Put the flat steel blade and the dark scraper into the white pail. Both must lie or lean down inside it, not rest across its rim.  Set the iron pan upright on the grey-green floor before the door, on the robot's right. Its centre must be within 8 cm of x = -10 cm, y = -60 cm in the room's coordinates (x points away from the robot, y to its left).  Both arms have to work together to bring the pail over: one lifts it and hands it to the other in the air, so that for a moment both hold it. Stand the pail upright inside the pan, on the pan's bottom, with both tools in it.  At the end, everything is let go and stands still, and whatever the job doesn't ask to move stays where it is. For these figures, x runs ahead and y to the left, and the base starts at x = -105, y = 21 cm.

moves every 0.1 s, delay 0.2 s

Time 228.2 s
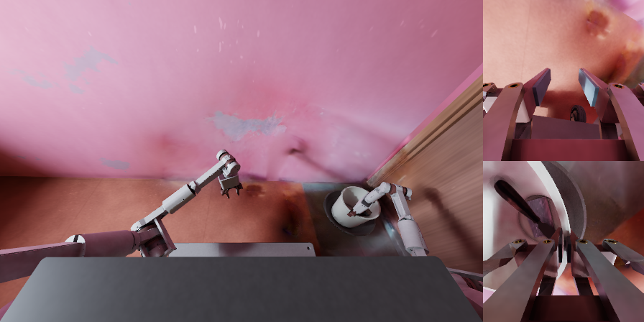C550 R655736345505600504424506435005e632643257 L486696354508600502595492531045e420636291 E500550

R500500500500500500534
R500500500500500500515
hold
hold
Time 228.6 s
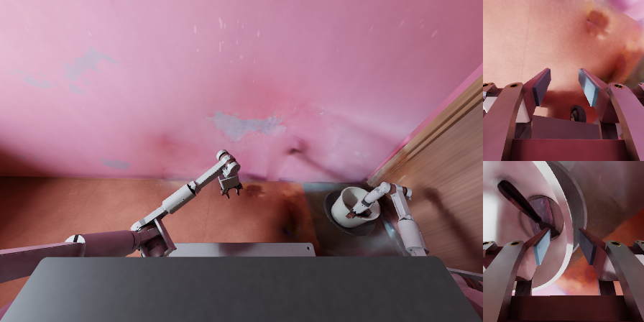C550 R655736345505600504424507435044e632643257 L486696354508600502595492531045e420636291 E500550

hold
R500486501e503499498
R501457503e509496497
R502437502e513494496
R502448500e511495496
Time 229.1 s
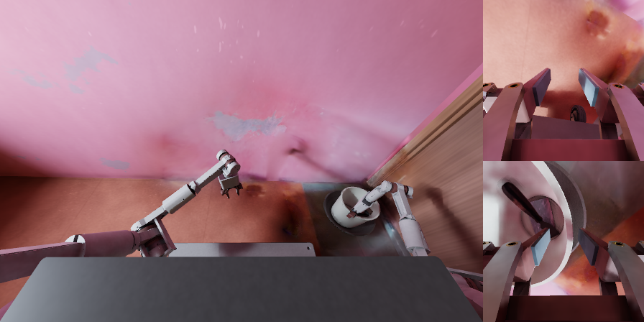C550 R655731345505600504424506435045e633642257 L486696354508600502595492531045e420636291 E500550

R502478500e505497498
R501496500
hold
hold
